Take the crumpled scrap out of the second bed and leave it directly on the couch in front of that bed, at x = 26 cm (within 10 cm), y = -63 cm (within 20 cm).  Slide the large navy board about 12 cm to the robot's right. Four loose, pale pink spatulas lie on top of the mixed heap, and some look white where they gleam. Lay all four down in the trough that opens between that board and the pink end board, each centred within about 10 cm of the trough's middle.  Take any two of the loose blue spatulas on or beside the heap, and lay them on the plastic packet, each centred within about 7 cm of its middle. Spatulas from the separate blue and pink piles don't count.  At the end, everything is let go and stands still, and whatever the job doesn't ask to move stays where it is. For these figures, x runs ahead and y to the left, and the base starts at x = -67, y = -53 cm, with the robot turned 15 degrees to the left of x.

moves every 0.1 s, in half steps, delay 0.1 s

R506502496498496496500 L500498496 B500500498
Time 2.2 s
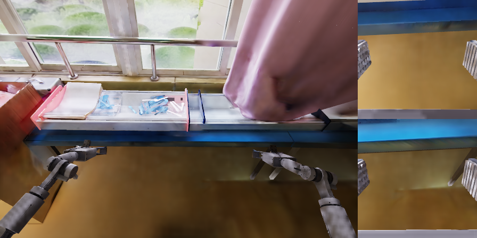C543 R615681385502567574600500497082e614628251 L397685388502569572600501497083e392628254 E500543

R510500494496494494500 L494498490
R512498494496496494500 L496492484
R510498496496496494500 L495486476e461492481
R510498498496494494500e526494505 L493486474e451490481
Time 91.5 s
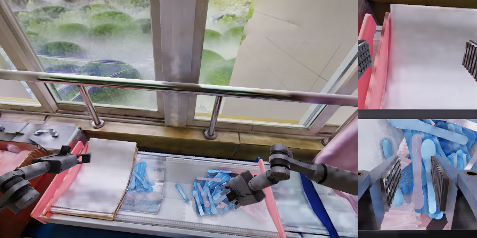C544 R548685321480596519454474585029e637603295 L390664362503569572600501495082e358621237 E500543

R492506500
R494510500
R494510500
R496510500
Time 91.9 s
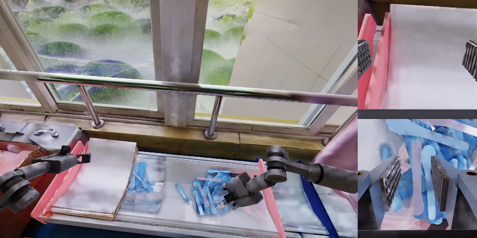C544 R547686322480596519454474585029e636602297 L390664362503569572600501495082e358621237 E500543

R496508500e499492512
R496508500e499490514
R496508502
R496508500
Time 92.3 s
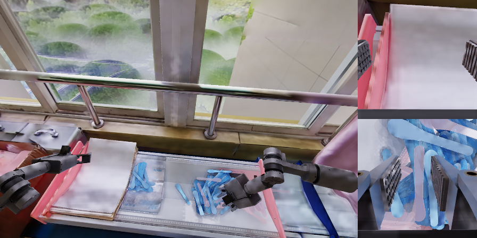C544 R546688321480596519454474585029e635602298 L390664362503569572600501495082e358621237 E500543

R494508500
R494508500
R496508500e496494510
R496510500500498500500e499492512
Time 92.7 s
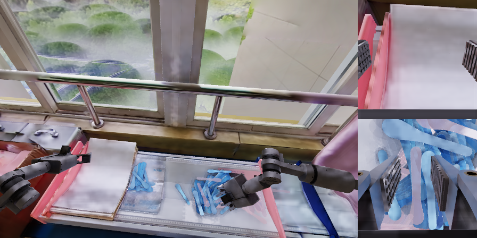C544 R545690322480596519454474585029e634602298 L390664362503569572600501495082e358621237 E500543

R496508502
R496506500
R498504500
hold
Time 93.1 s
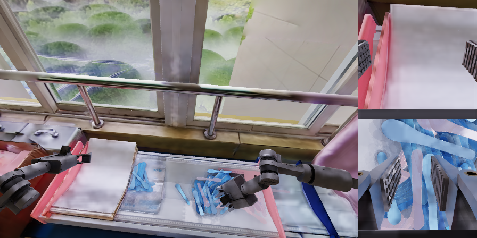C544 R544691322480596519454474585029e633602299 L390664362503569572600501495082e358621237 E500543

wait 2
R498504500502500502493
R496508502504500502493
R498510500502502500495
R498508500502502502500
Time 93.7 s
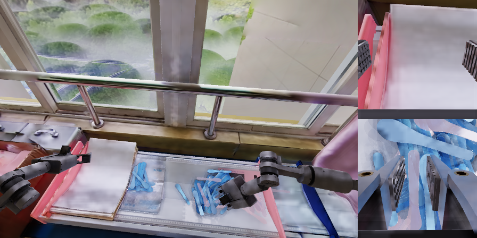C544 R544692323479596521454471584021e633603298 L390664362503569572600501495082e358621237 E500543

R496508500
R498510500e496498506
R498510502e496496510
R498508502
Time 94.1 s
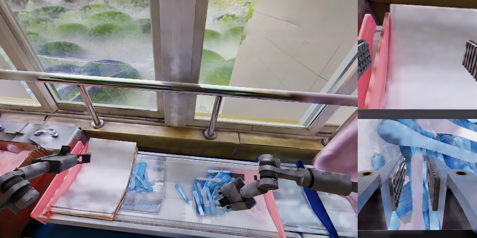C544 R543694322479595521454471584021e633603298 L390664362503569572600501495082e358621237 E500543

R498508502
R498510502
R500506502
hold
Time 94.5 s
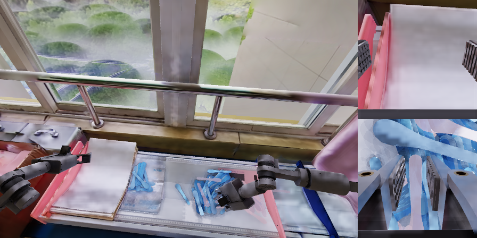C544 R543696323479595522455471584021e632603298 L390664362503569572600501495082e358621237 E500543

hold
hold
R500500500502500500490
R500500500502500500490
R500502500500500500493
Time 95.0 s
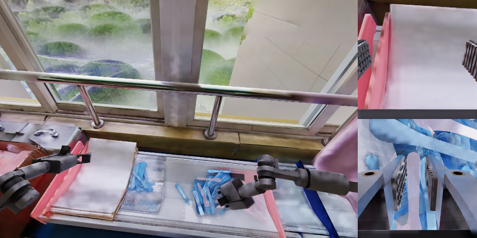C544 R543696324479595523454470584011e632603298 L390664362503569572600501495082e358621237 E500543

hold
hold
hold
R500494498
R500488500
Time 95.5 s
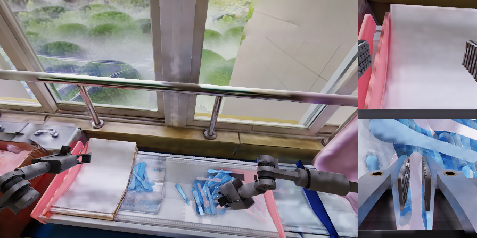C544 R543695323479595523454470584011e632603298 L390664362503569572600501495082e358621237 E500543

R500478500
R500472502
R498464502
R498456502
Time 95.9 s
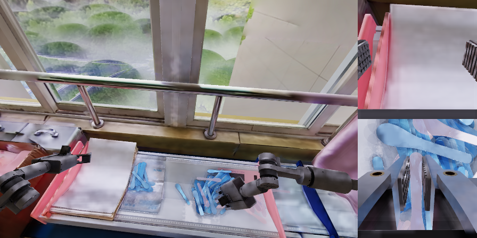C544 R543691322479595522454470584011e633602300 L390664362503569572600501495082e358621237 E500543

R498474502e501480520
R500494502e501488512
hold
hold
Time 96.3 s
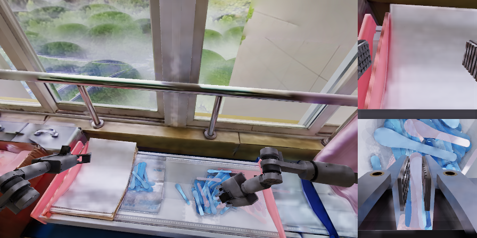C544 R542685323478595523454470584011e633599303 L390664362503569572600501495082e358621237 E500543

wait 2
R504502502
R508502502500502500500
R518500505498504498500
R524500507498506498500
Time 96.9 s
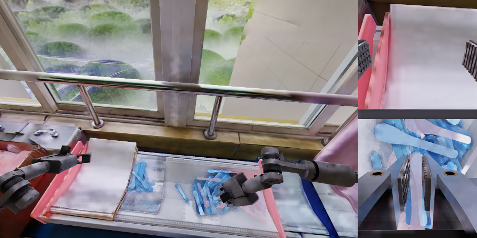C544 R544686323479595522455471584011e634598303 L390664362503569572600501495082e358621237 E500543

R526500509498506498500
R528500507498506498500e519474511
R528500509e519472513
R528500509498504498500
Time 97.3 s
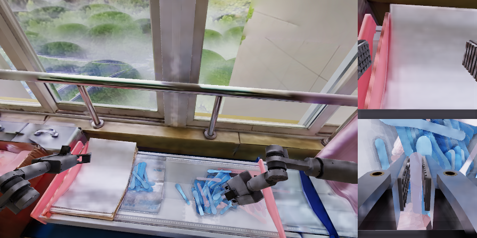C544 R549686324481596522459472587011e637595303 L390664362503569572600501495082e358621237 E500543

R528500509498506498500
R526500509500506498500
R528500507498506498500
R528500507498506500500e516474507
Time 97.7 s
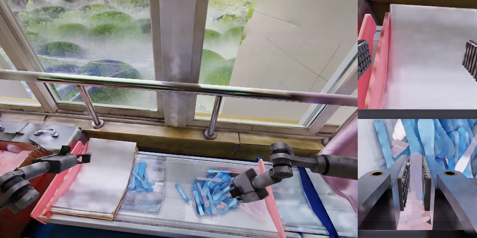C544 R555686326483596521462474589011e641591304 L390664362503569572600501495082e358621237 E500543

R528500509498506498500e516474509
R528500509
R526500509500504500500
R528500507498508498500
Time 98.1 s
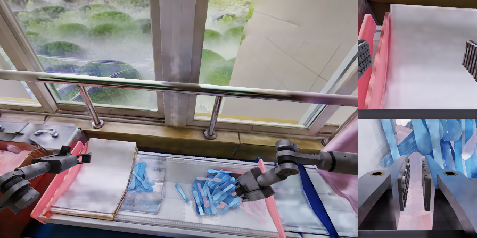C544 R562685328484597521465475590011e645586304 L390664362503569572600501495082e358621237 E500543

R528500507498506498500
R526500509498504498500e514474507
R530500509498506498500e512474507
R528500509500506498500
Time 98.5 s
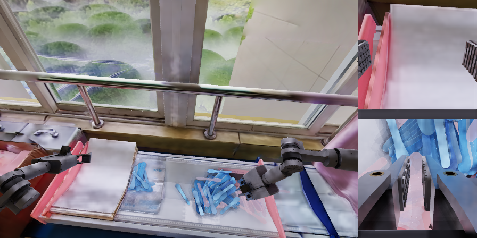C544 R567685328486597519469478592011e648583304 L390664362503569572600501495082e358621237 E500543

R528500507498506498500
R526500507498506500500
R528500509498506498500
R528500507498506498500e510476506
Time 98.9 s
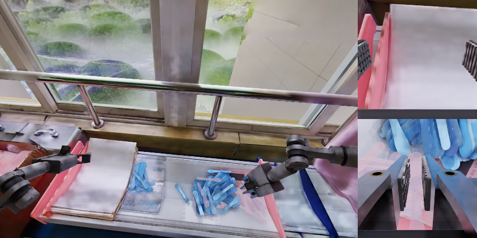C544 R572685330488598518473479594011e651580304 L390664362503569572600501495082e358621237 E500543

R526500509500504498500e510476506
R530500509498504498500
R526500507498506498500
R528500509500506498500
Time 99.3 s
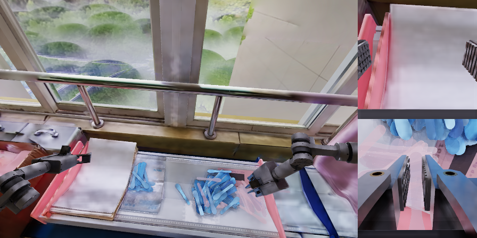C544 R578685331490598517476481595011e653575304 L390664362503569572600501495082e358621237 E500543

R526500507498506500500
R528500507498506498500
R528500507498504498500
R528500507498504498500
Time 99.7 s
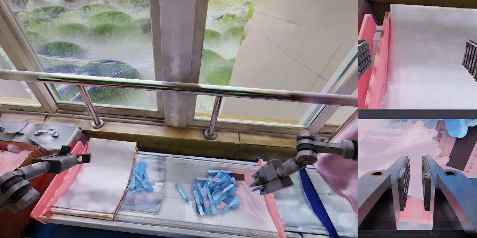C544 R584685333491598516480482596011e655573303 L390664362503569572600501495082e358621237 E500543

R528500509498506498500
R526500509498506498500e508478504
R528500509500506498500e508478504
R528500507500506498500
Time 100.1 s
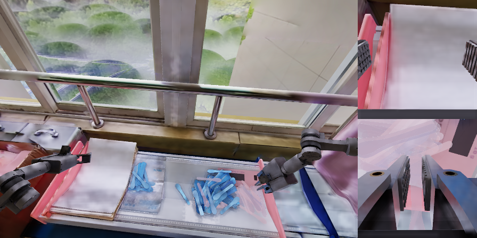C544 R590685334493599515484484597011e657569303 L390664362503569572600501495082e358621237 E500543

R528500507498506498500
R526500507498504498500
R528500509498504498500
R528500507498506500500
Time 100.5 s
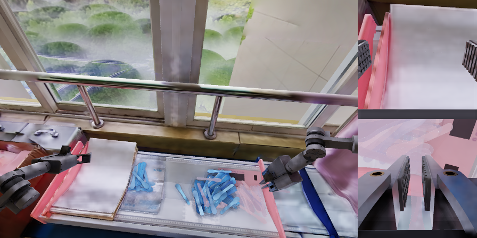C544 R596685336495599514488485598011e659566302 L390664362503569572600501495082e358621237 E500543

R528500507498506498500
R528500507498506498500
R526500509498506500500
R528500507498506498500
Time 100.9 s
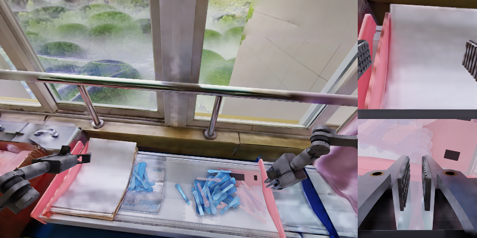C544 R602685337496599512493487599011e661563301 L390664362503569572600501495082e358621237 E500543

R528500507498506498500
R528500507498504498500
R528500507500506498500
R526500507500506498500
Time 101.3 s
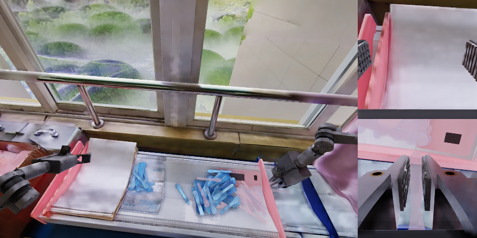C544 R607684339498599511496489599011e663562300 L390664362503569572600501495082e358621237 E500543

R528502507498506498500
R526502509498506498500
R526500507498506498500
R526500507
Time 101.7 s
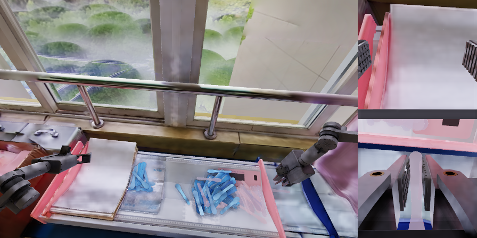C544 R614684340500600510501490599011e664560299 L390664362503569572600501495082e358621237 E500543

R528506507498506498500
R526510505496508498500
R524510507498506498500
R526510507498508498500
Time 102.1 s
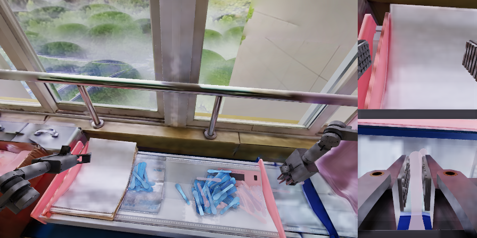C544 R620686342502600508505492599011e664560298 L390664362503569572600501495082e358621237 E500543

R524510505498506498500
R520516503
R516522501
R516524501
